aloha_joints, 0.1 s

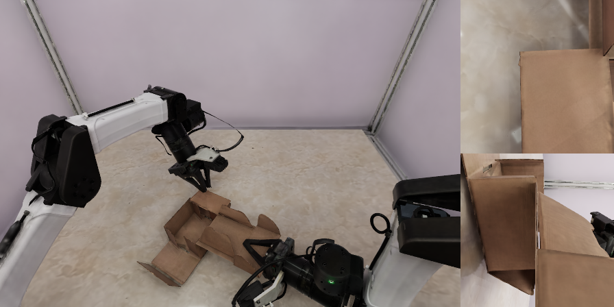R joints 68 117 21 87 14 -90, 194 -37 82, 59 79 -15, 7 14 99, 1. L joints -32 145 137 -85 33 90, 359 73 90, -33 -44 -84, -85 52 6, 12. Camera -86 4 580, 76 0 -65, 0 -100 0
[-0.552, 2.539, 2.390, -1.477, 0.576, 1.566, 0.12, 1.182, 2.035, 0.368, 1.511, 0.252, -1.570, 0.01]

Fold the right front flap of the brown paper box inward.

[-0.514, 2.252, 1.995, -1.355, 0.518, 1.617, 0.17, 1.182, 2.035, 0.368, 1.511, 0.252, -1.570, 0.00]
